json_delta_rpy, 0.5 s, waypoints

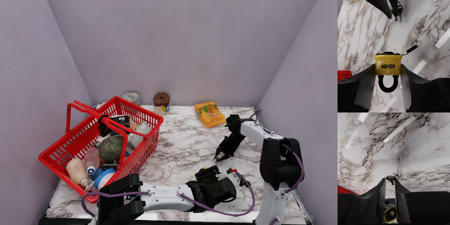R 355 -224 46, -2 22 -98, -66 -74 -15, 17. L 241 -136 100, 78 -35 -51, -62 -54 -58, 44. Camera -79 30 826, 70 1 -72, 2 -100 1

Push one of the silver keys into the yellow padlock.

{"right": {"position": {"x": -22.7, "y": 8.1, "z": -26.8}, "rotation": {"roll": -8.1, "pitch": 4.9, "yaw": 0.9}, "grip": 0.01}, "left": {"grip": 0.29}}
